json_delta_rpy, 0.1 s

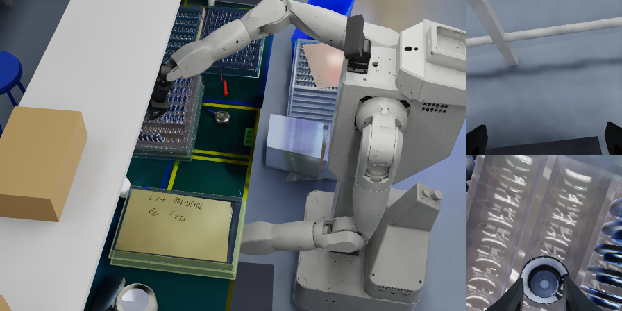R 804 -59 77, 31 14 -94, 40 -92 0, 30. L 605 284 -313, 80 6 -60, -2 -99 -13, 89. Base. Camera 220 1497 1830, 11 -62 -77, -98 -17 0

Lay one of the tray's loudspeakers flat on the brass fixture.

{"right": {"position": {"x": -0.8, "y": -2.3, "z": 3.0}, "rotation": {"roll": -0.3, "pitch": 0.2, "yaw": -0.1}, "grip": 0.33}}
